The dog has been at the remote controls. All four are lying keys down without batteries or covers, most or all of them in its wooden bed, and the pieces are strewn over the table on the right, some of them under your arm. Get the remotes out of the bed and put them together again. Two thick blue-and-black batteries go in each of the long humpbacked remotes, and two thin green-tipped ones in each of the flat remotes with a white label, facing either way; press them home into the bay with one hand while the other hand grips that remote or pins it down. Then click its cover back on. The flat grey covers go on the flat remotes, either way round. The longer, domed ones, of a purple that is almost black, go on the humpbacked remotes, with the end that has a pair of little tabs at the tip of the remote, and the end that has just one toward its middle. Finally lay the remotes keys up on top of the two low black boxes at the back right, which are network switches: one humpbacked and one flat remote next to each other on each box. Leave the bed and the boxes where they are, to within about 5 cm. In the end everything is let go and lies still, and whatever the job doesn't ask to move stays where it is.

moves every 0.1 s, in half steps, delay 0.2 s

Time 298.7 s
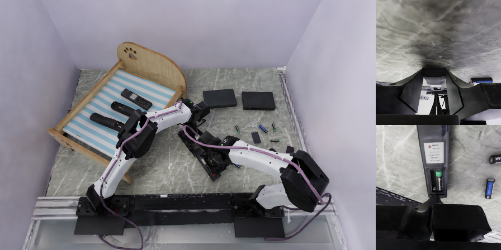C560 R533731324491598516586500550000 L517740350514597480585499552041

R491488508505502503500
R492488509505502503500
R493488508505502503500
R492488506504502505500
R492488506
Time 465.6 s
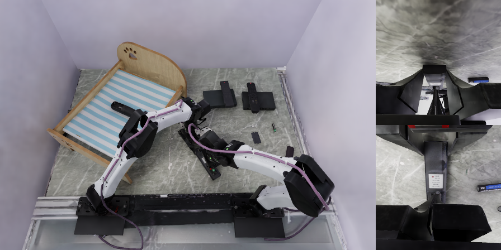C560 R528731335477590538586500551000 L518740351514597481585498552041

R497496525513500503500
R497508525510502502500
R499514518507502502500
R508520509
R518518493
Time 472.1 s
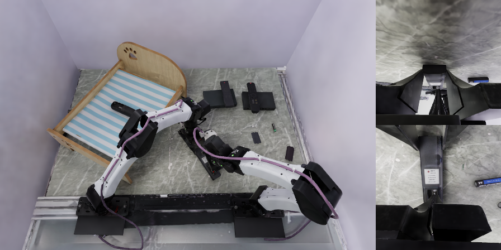C560 R530732334476587543587500549000 L518740351514597481585498552041

R495492504488496492500
R491480508476494483500
R484480518477494485500
R480478526484496493500
R483480527493498501500
R486488524
R483492524
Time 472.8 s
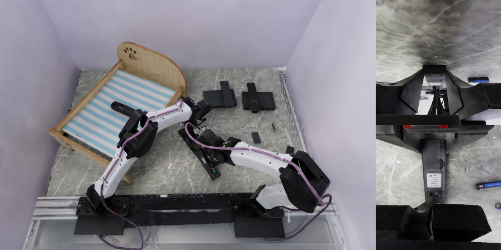C560 R528731336483592534586497551000 L518740351514597481585498552041

R480496523
R482502522502498506500
R482506522504498505500
R482508522505500506500
R484512521505500506500
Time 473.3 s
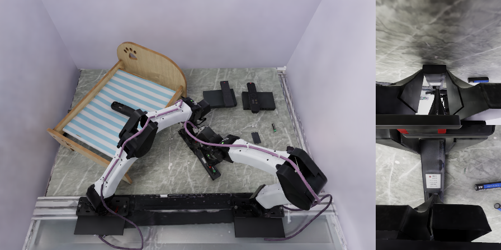C560 R528732336484593532586498551000 L518740351514597481585498552041

R484510521505500506500
R484510521505500506500
R485510523505500506500
R485510523505500506500
R484510521505500506500
R484510521505500506500
R484510521505500506500
R485510523505500506500
R484510521505500506500
R484510521505500506500
R484510521505500506500
R485510523505500506500
R485510523505500506500
R484510521505500506500
R484510521505500506500
R492494512503500503500
R500476500500500500500
R500478500
R503478503
R492478519509502508500
R484476534517502515500
R478474543523502520500
R480476539522502518500
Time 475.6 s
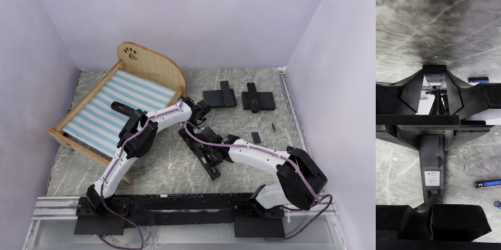C560 R529732335484594531586497551000 L518740351514597481585498552041

R485480530517502512500
R490482526512502508500
R492484522511502507500
R493486521508502507500
R494486518508502507500
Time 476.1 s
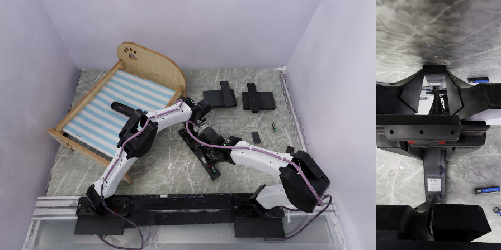C560 R527730338479591537586499551000 L518740351514597481585498552041

R497486515507500505500
R498496510505500503500
R497506505
R498516501
R502522496
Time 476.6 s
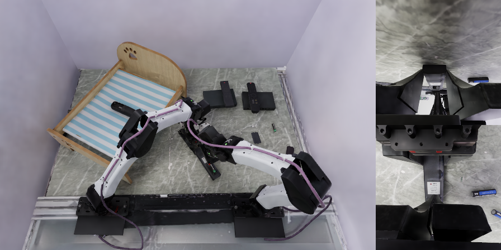C560 R526729340477589540586499551000 L518740351514597481585498552041

R502524496
R502520496
R500518497
R502518496
R502518496
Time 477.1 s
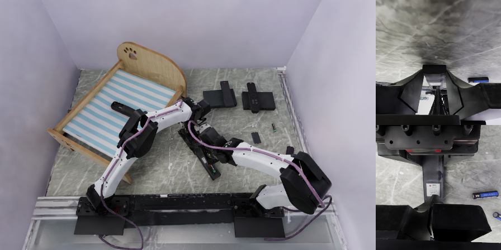C560 R526731340476588541586500551000 L518740351514597481585498552041

R503516495
R503514495
R503514495
R503514495
R503512495
R502508496
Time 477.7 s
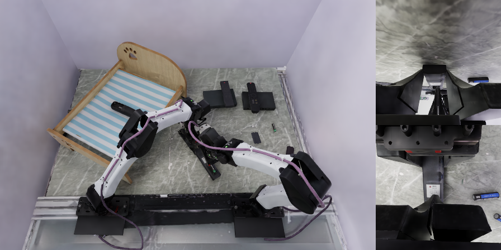C560 R526731340476588542586500551000 L518740351514597481585498552041

R500504497
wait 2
R505500493
R507500487
R507500487
R510500484
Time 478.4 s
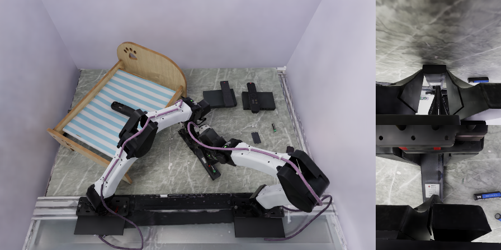C560 R527733340477589540586499551000 L518740351514597481585498552041

R514500479
R512500477
R513500474
R513500472
R513502472
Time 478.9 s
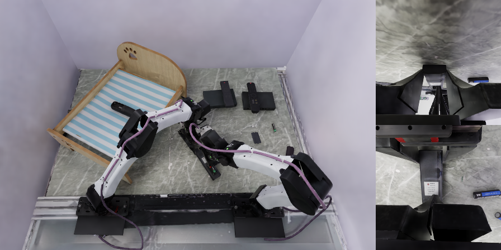C560 R528733339477588542586499551000 L518740351514597481585498552041

R511502476
R509498482
R507500484
R507500484
R507500484
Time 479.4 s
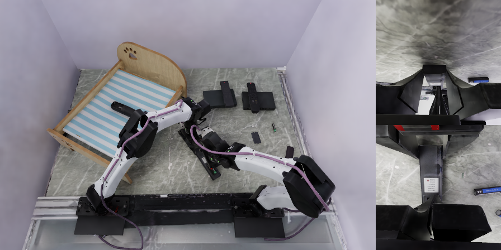C560 R529733337477588542586499551000 L518740351514597481585498552041

R507500484
R506502485
R507504487495498497500
R507506489495498497500
R507506492
R505506493
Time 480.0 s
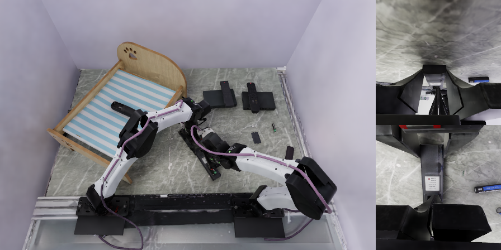C560 R529732336476588542586499550000 L518740351514597481585498552041

R503504495
R503504495
R503504495
R505504496
R505504496
R503504495
R503504495
R505504496
R503504497
R502504496
R495500507
R487498516
R487498516
R486496514
R489476509
R491458508
R491458508
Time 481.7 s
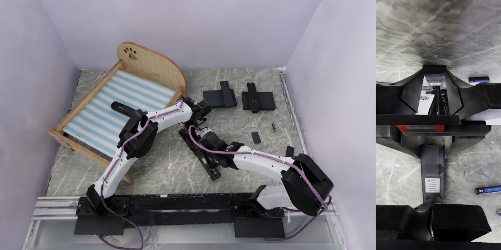C560 R528733337478589540586498551000 L519740351514597481585498552041

R489462509
R491472505503502503500
R490478500500502503500
R492482496498502501500
R495482494496502501500
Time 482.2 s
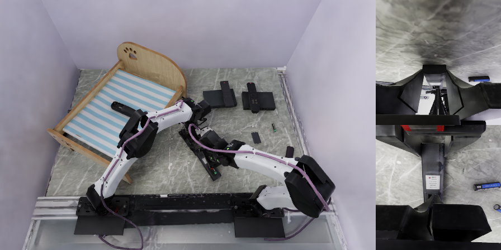C560 R529731336479590539586498551000 L519740351514597480585498552041

R493490495
R493496495
R492498496
R493498495
R493498495
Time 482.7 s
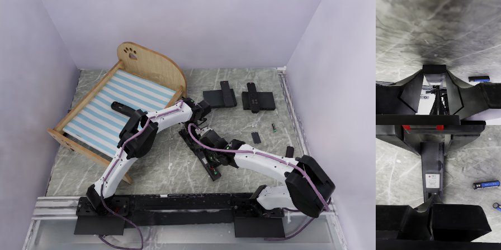C560 R529730336480590538586498551000 L519740351514597480585498552041

R493498495
R493498495
R493498495
R493498498
R495498497
R495498497
R495498497
R496498498
R497498500
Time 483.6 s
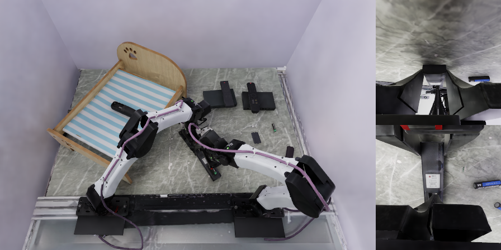C560 R529730335480590538586499550000 L519740351514597480585498552041

hold
hold
hold
hold
hold
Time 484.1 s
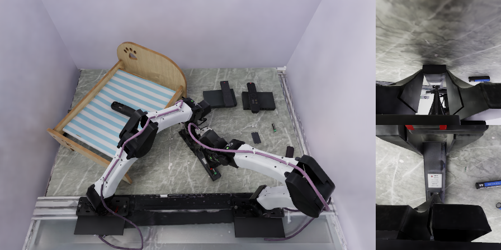C560 R528730335479591537586500551000 L519740351514597480585498552041

R504502505504502499500
R507502505506502501500
R508506507506502501500
R509508508
R509512508
R509514508
R509516508
R509518508
R509516508
R509516508
R511514507
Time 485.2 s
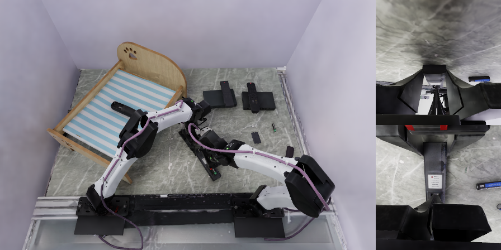C560 R528731335478590537586500551000 L519740351514597480585498552041

R511514507
R509512505
R509512505
R508510504
R510508502
R508504501
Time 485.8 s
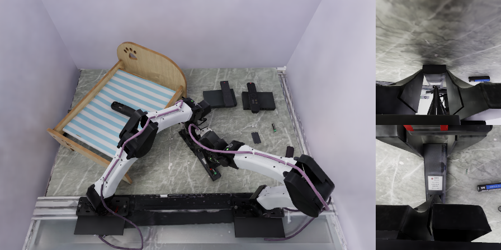C560 R528732335477590538586501551000 L519740351514597480585498552041

R508502501
R507502499
R506502498
R506502498
R506502498
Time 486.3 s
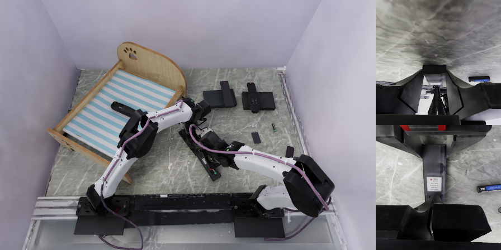C560 R528732336477589539586500551000 L519740351514597480585498552041

R506502498
R503500497
R503500497
R503500497
R502500496
R502500496
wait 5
R496500511502500499500
R492498522504500502500
R487498531505500503500
R484496528505500503500
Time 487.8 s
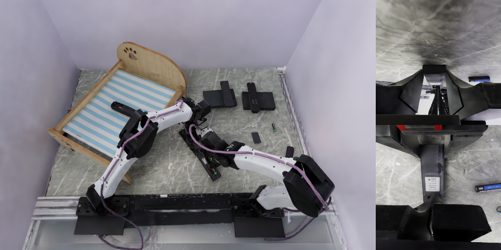C560 R529732336478589539586499550000 L519740351514597480585498552041

R483492524507498502500
R483490524508498504500
R483490524508498504500
R483490524508500504500
R483490524508500504500
R485472520507500505500
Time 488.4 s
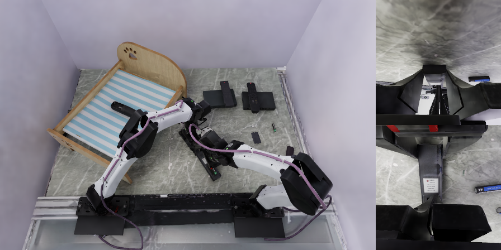C560 R529733337479590538586499550000 L519740351514597480585498552041

R487454516505500503500
R487454516507500505500
R487460516508500507500
R485468517509502508500
R484472518510502510500
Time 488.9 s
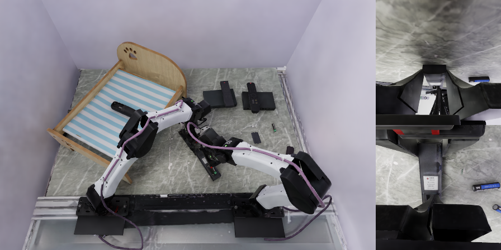C560 R529732337482592536586497551000 L519740351514597481585498552041

R484472518510502510500
R482472519510502510500
R483474517510502510500
R481478518509502511500
R483484517508502509500 L502500496
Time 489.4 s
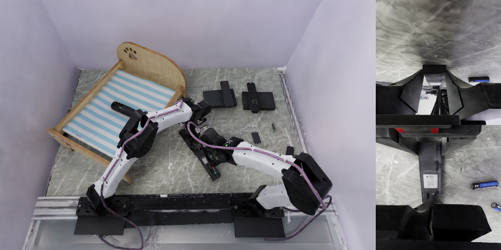C560 R530730336482592536586497551000 L518740351514597481585498552041

R483488517508502509500 L503500495
R483490517506500508500 L503500495
R483490517506500508500 L503500495
R484490515506500508500 L503500495
R486492514506500508500 L503500495
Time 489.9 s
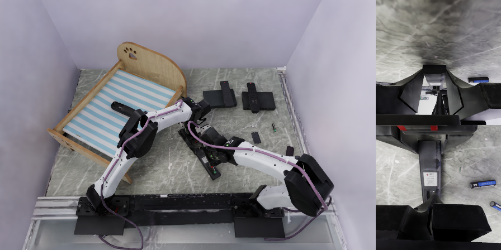C560 R530729337481591536586497551000 L518740351514597481585498552041

R488496510505500506500 L503500495
R492496506 L503500495
R496498501 L503500495
L503500495
L502500496
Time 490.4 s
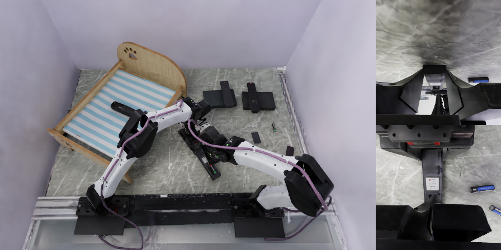C560 R528728339479589539586498551000 L518740351514597481585498552041

L502500496
R502502496 L502500496
R502504496 L502500496
R502504496 L502500496
R503504497 L502500496
R503504497 L502500496
R503504497 L502500496
R504506489496500498500 L502500496
R506508482495500497500 L502500496
R508510478493500495500 L502500496
R511512476492502493500
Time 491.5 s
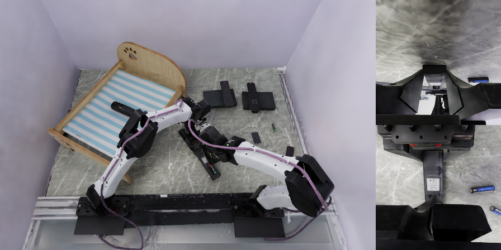C560 R527728339478589540586499551000 L518740351514597481585498552041

R515514470491502492500
R514520473491500492500
R515524477492500493500
R515522480494500492500
R515522480494500492500
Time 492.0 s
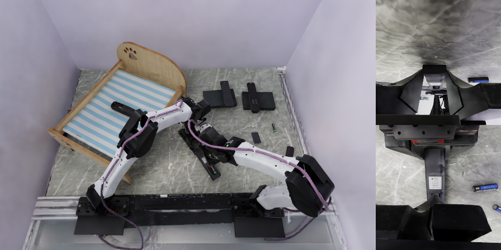C560 R527728337478589539587500550000 L518740351514597481585498552041

R513518484495500494500
R513516484495500494500
R513516484495498494500
R510514487495498494500
R508510491
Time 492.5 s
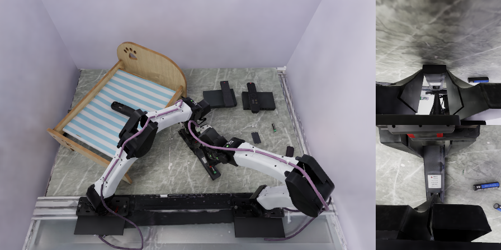C560 R528729336479590538587500550000 L518740351514597481585498552041

R506506495
R506506495
R506506495
R505504496
R503504497
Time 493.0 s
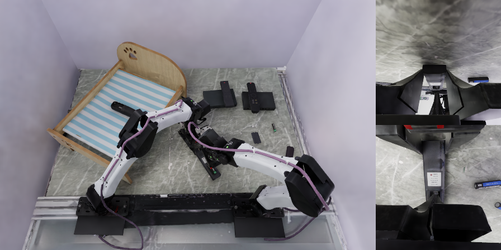C560 R529730335479591537587499550000 L518740351514597481585498552041

hold
hold
hold
hold
hold
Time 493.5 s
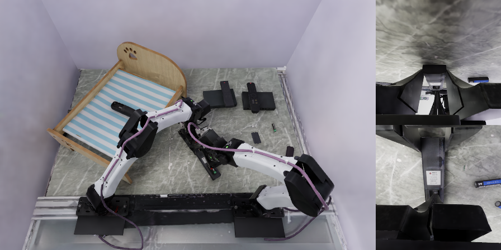C560 R529730335480591536587499550000 L518740351514597481585498552041

R502506499
R505512496
R509518492
R509518492
R500508500507500505500
R501510502
R504516499501500502500
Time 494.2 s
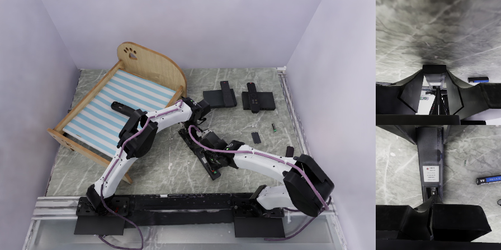C560 R531733333482592534586498550000 L518740351514597481585498552041

R506520498497500497500
R507524497496500495500
R509530495495500494500
R509528495495500494500
R510524497496502495500
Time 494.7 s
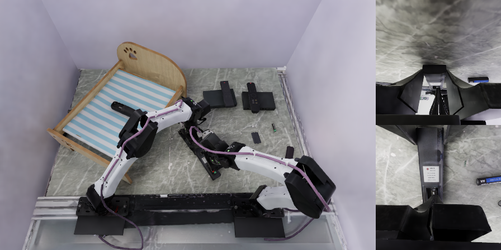C560 R531733333481592536586499550000 L518740351514597481585498552041

R512524496496502495500
R512522496496502495500
R512522496496502495500
R512522496496500495500
R512522496496502495500
R512522496496502495500
R511522494496502495500
R511522494496502495500
R512522496496502495500
R512522496496500495500
R512522496496500495500
R506482498497500497500
R500440500500500500500
R511434527500504500536
R522432556503508503536
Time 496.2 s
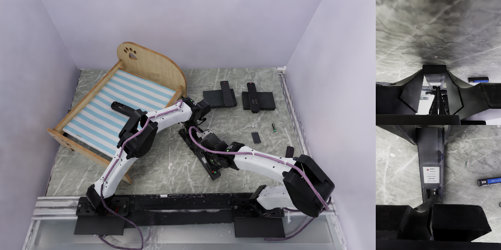C560 R531734333481592535586498550000 L518740351514597481585498552041

R528442583504512505530
R537458588502512506500
R536466586502506506500
R535470585503504507500
R539470584505504509500
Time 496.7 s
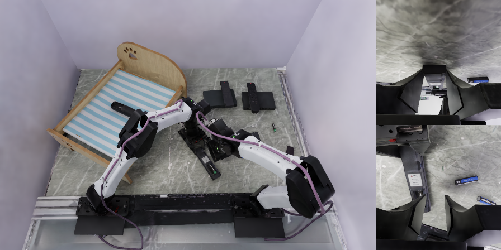C560 R538726343486592536590497543036 L518740351514597481585498552041

R541468585508502509500
R545470585508502509500
R549472584510502510500
R554472583510502510500
R556472583513502510500
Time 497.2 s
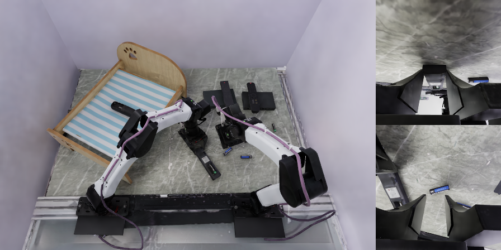C560 R548725354487593535593499536036 L518740351514597481585498552041

R559472583515502509500
R561472582518502509500
R565472581519502508500
R570472580521502507500
R573472578521502507500
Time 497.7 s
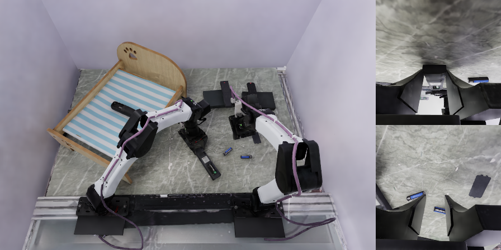C560 R563726365488593535596501529036 L518740351514597481585498552041

R576474575523502507500
R579476570522502505500
R582476567524502504500
R584474566525502503500
R589474562525502503500
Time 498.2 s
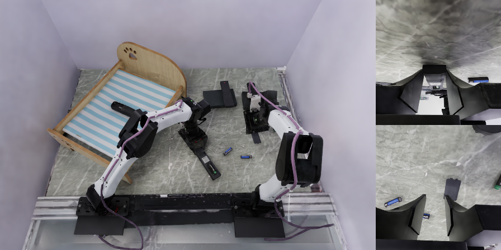C560 R579727372490592539597502522036 L518740351514597481585498552041

R590476558526502500500
R594476556526502500500
R590480551526502500500
R582480547524500498500
R572480545524500498500
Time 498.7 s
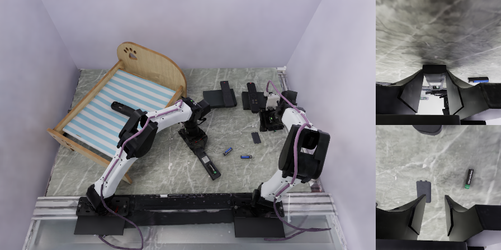C560 R596728375492590543599501516036 L518740351514597481585498552041

R559478542523498497500
R551476544523498497500
R538472544522496498500
R528478541522496498500
R520482541519496498500
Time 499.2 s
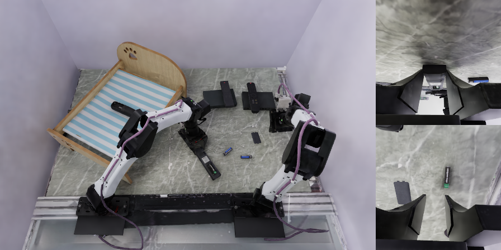C560 R606731376494589546599500513036 L518740351514597481585498552041

R516488539519496498500
R512494534516498500500
R511498530516498500500
R509502527514498502500
R508502522513498500500
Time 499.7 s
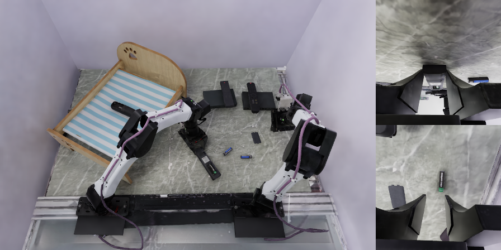C560 R608731378495587549599499514036 L518740351514597481585498552041

R507500518511498501500
R505496516510498502500
R505492516510498502500
R505492516510498502500
R505492516510498502500
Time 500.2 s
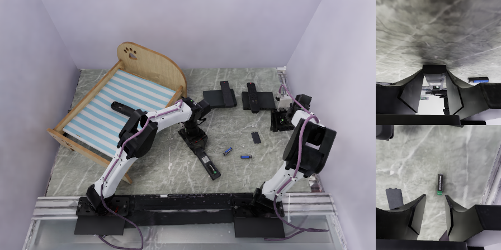C560 R609733379495586550599498514036 L518740351514597481585498552041

R504492515510498502500
R504494512507498502500
R501496507
R500498503
hold
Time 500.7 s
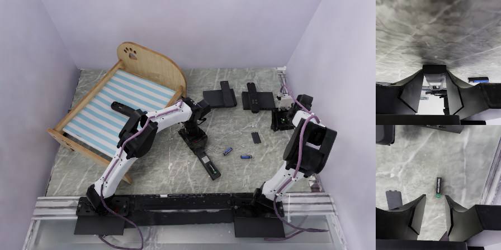C560 R609732381494584553599499514036 L518740351514597481585498552041

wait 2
R507500502499506498500
R511500507499510498500
R511510507499510498500
R511520507500510497500
R512524506500508497500
R510526502500508497500
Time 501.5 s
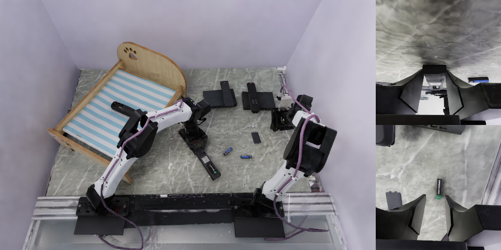C560 R609733381493584553599499514036 L518740351514597481585498552041

R507528497499508498500
R505528493497508500500
R502524490494508499500
R501520489494506499500
R500516487494506499500
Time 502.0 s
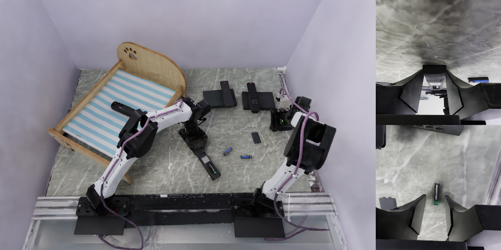C560 R610737383494583555599499514036 L518740351514597481585498552041

R502514486494506499500
R501512489494506499500
R501510489494506499500
R501510489494506499464
R501510489494506499464
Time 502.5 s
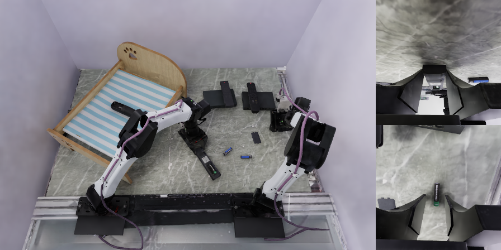C560 R610738383494584554599499513036 L518740351514597481585498552041

R502510490494506499477
R501508492494504499492
R500508490496504501492
R500508490496502501492
R501468492497502500492
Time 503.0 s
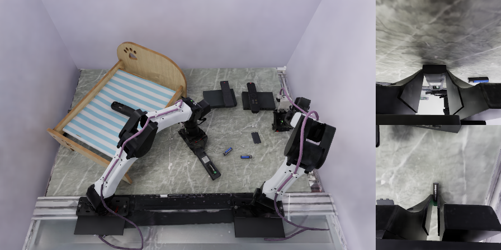C560 R611738383495584554599498511009 L518740351514597481585498552041

R499428496
R470424488496498501492
R443420490497494503492
R422422496501492502492
R433438503504492502492
